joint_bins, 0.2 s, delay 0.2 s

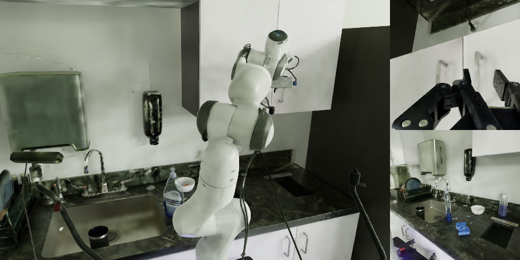R joints -11 -19 -37 -97 1 127 -17, 378 -489 611, 59 -42 -69, 58 81 1, 35. Camera -717 366 818, 88 -38 -29, -39 -92 0

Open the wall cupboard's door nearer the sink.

128 128 128 128 128 128 128 101
